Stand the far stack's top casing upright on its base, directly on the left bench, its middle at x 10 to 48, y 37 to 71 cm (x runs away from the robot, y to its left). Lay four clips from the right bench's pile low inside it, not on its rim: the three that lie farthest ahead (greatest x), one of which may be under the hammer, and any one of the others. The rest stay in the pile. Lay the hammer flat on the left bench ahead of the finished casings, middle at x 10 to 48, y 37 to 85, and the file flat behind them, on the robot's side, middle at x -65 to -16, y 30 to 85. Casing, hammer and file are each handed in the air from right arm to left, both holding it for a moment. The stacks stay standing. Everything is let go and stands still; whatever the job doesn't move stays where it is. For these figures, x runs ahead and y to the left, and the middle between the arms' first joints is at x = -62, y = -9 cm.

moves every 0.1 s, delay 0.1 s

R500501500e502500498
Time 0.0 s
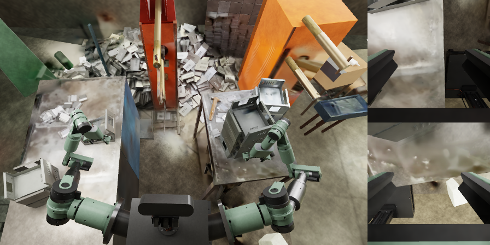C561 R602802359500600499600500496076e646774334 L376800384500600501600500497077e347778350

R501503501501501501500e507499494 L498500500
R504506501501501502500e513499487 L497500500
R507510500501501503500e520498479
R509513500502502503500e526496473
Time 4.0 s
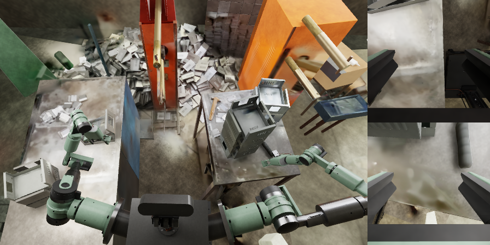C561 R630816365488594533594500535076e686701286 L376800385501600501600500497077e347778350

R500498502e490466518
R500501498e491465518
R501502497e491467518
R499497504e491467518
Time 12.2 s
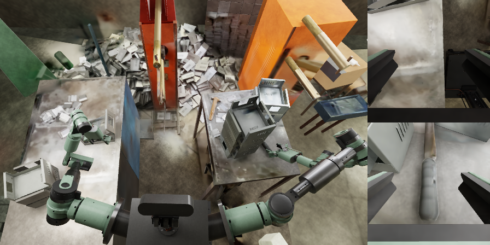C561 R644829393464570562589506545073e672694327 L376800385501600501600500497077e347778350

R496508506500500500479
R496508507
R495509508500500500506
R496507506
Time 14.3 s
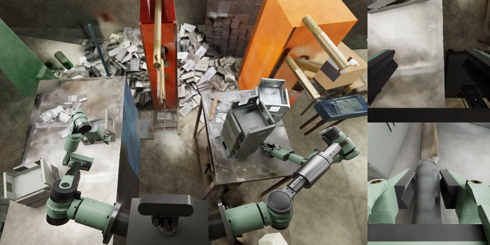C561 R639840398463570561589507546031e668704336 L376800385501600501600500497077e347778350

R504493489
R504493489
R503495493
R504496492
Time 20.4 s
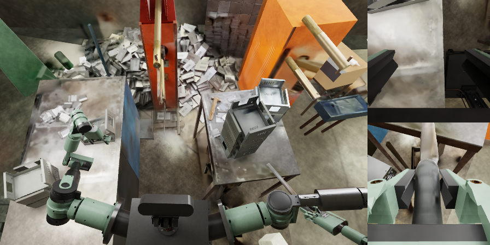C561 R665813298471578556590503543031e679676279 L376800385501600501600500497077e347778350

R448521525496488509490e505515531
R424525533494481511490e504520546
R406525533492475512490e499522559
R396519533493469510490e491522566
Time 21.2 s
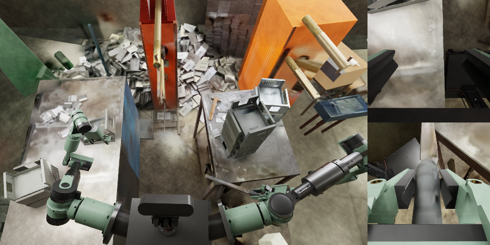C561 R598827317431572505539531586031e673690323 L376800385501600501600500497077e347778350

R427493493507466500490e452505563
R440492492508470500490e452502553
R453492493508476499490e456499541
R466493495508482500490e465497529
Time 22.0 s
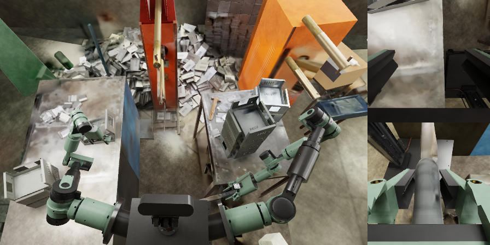C561 R562823314438575476483517597031e648692355 L376800385501600501600500497077e347778350

hold
hold
R494502509501502499490e496501503
R478505533504505498490e488503509
R457506559507510497490e477506516
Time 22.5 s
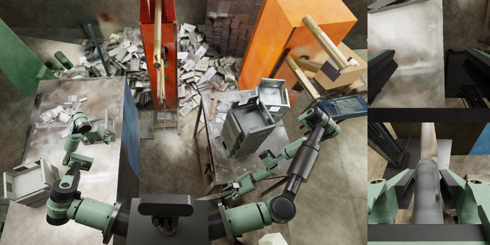C561 R559824318438576479486516598031e646693357 L376800385501600501600500497077e347778350

R439502575509514496490e467508521
R427494575507518496490e459509524
R422484566505517497490e454508523
R425477548502516497490e454507520
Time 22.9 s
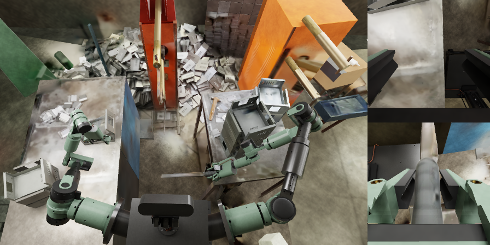C561 R534823349441581501509505599031e632696365 L376800385501600501600500497077e347778350

R435475529498515497490e457507516
R450478513497511498490e465505512
R470486504498506499490e478503507
R488495500e491501503
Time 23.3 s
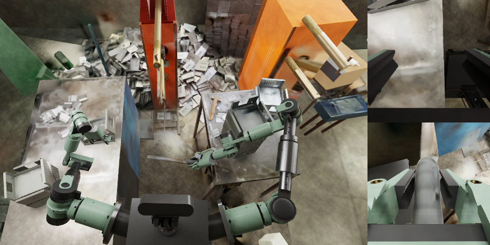C561 R510814360445583510528506596031e617698371 L376800385501600501600500497077e347778350

R498500500
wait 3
L502500501500501500500e500499501
L509498505502504499500e500497503
L518496510503509498500e500494505
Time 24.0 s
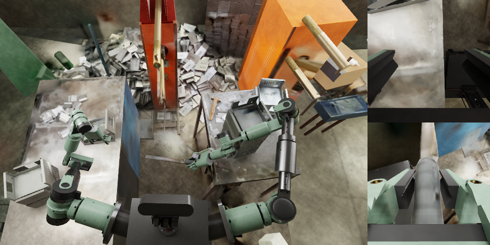C561 R509814360445583510528507596031e615698372 L377800385501600501600499496077e347777351

L527495514504513498500e501491509
L535494517506517497500e501488511
L543493517507521496500e500485512
L551492516507524496500e501481515
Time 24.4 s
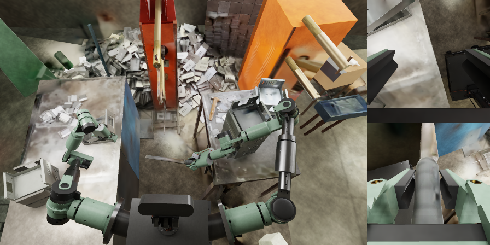C561 R509814360445583510528507596031e615698372 L390798390506600507597496474077e348773354

L557492513507526496500e502478517
L561493507506528495500e502476517
L564495501506530495500e501474517
L565497495505531495500e502472517
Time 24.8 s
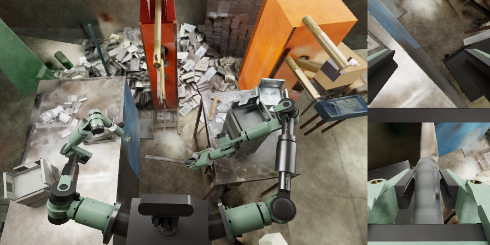C561 R509814360445583510528507596031e615698372 L415795394517598512578494437077e348764361

L564500488504531495500e502471516
L561504482503530494500e502470515
L557507476502529494500e502470514
L552509472502528494500e503469513
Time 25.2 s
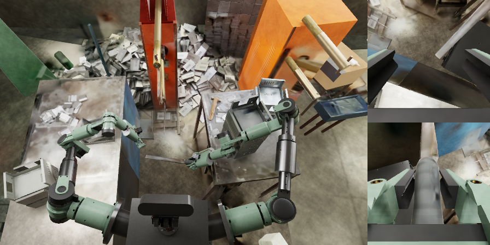C561 R509814360445583510528507596031e615698372 L441796387530595506541493409077e349752368

L546511471501526493500e502468512
L539513470499524493500e502468511
L533513471499521493500e503469510
L528513474499518493500e503470508
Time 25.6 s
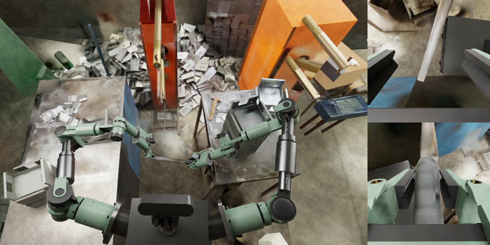C561 R509814360445583510528507596031e615698372 L460802373540591493502491400077e351739373

L522513479499515493500e503471507
L518512484499512492500e501472505
L514511489499509492500e501473504
L511509494500507493500e501475503
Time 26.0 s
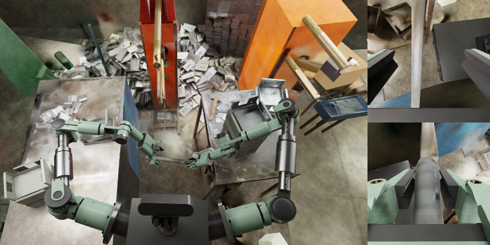C561 R509814360445583510528507596031e615698372 L469807364548586482480491403077e352727375

L509508499501505493500e501478502
L506507503501503493500e500480501
L504506507501501494500e499482501
L503504509502500495500e500484500
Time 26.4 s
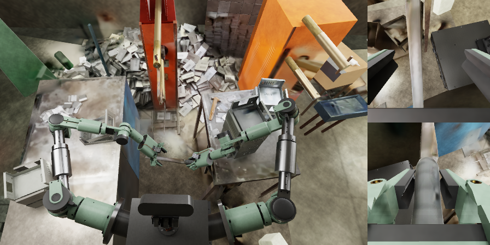C561 R509814360445583510528507596031e615698372 L472811363555581479472494404077e352719376

L501503510502500495500e500487500
L500503509502499496500e499490500
L500502507e500493500
L500501504501500499500e500496500
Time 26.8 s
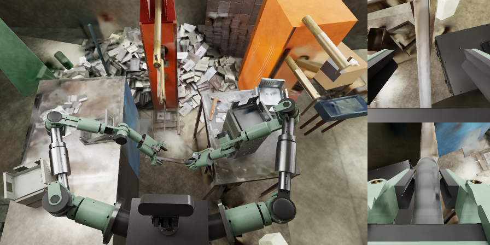C561 R509814360445583510528507596031e615698372 L473812367560578481472498404077e352714376

Le500498500
hold
hold
hold
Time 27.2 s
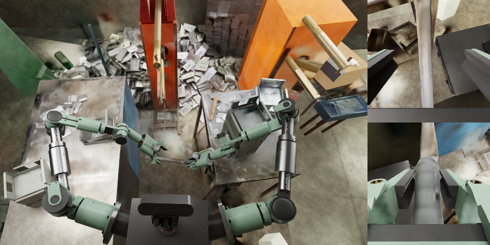C561 R509814360445583510528507596031e615698372 L473813368560578482472499404077e353714377

hold
L509512502500498499500e508508503
L524536502499496496500e522525508
L526542498498497496500e526530508
L513523495e514517504
L504505497
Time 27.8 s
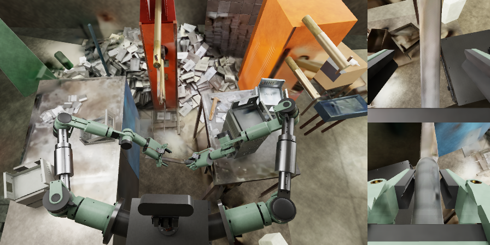C561 R509814360445583510528507596031e615698372 L480824368564575483476498403077e359720379

hold
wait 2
L500500500500500500460
L500500500500500500460
L500500500500500500460
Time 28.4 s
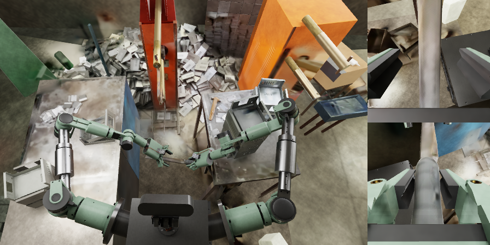C561 R509814360445583510528507596031e615698372 L481825367564575483476498403058e360721379

L500500500500500500460
L500500500500500500472
L500500500500500500475
L500500500500500500475
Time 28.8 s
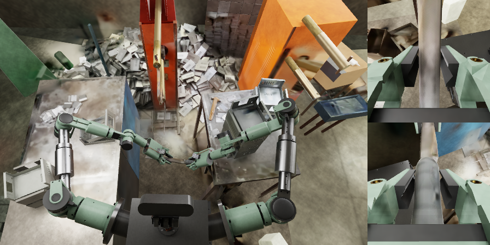C561 R509814360445583510528507596031e615698372 L481825367564575483476498403026e360721379

L500500500500500500475
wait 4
R500500500500500500540
R500500500500500500540
R500499500500500500540
R500500500500500500525
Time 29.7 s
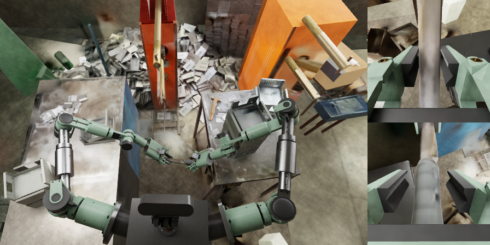C561 R508813360445583510528507596058e615698372 L480825367564575483476498403026e360722379

R500500500500500500509
hold
hold
hold
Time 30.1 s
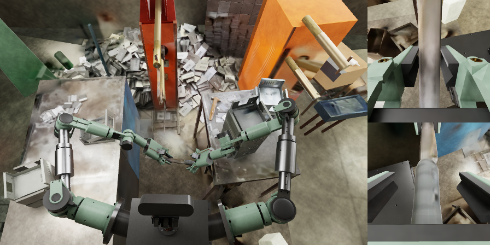C561 R508813360445583510528507596073e615698372 L480825367564575483476498403026e359721378

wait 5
L492502502e495499499
L472508506501499502490e482497494
L447514510500498505490e466495488
L428518508500498506490e453493481
L417518502498496506490e446492475
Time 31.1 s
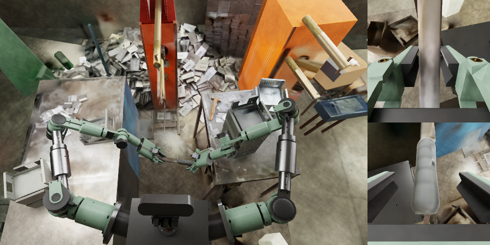C561 R508813360445583510528507596073e615698372 L465829371561578485477499403026e350720375

L414515495498497505490e444490469
L419512488497497504490e447490466
L431508484497497503490e455491467
L448504485497497502490e465493472
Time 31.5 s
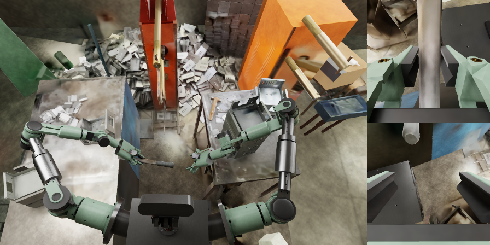C561 R508813360445583510528507596073e615698372 L431835368556581484480495402026e329716364

L469501490e479495481
L488500496e492498492
L498500499
hold
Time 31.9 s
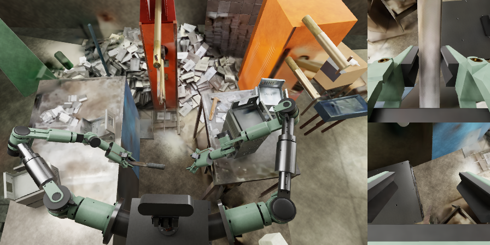C561 R508813360445583510528507596073e615698372 L420836365555582484482493402026e320715357

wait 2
L496502501e498501498
L485507507500499501490e495502495
L470514513500498503490e491503491
L454519517500497505490e488503487
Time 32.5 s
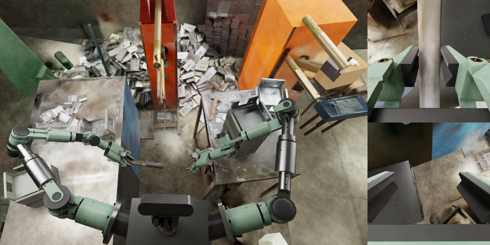C561 R508813360445583510528507596073e615698372 L416837368555582485482494402026e319715356

L442521519500496506490e485503484
L432521518500496505490e483503481
L424519515500496505490e482503478
L420516511499495504490e482502476
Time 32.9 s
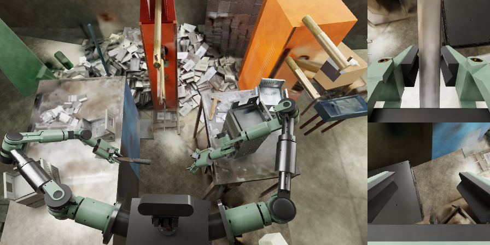C561 R508813360445583510528507596073e615698372 L391846377549586488487494401026e312716350

L419511507500495503490e482501476
L420506504500495502490e483499476
L423501502501495501490e485498477
L430497500502495501490e487496478
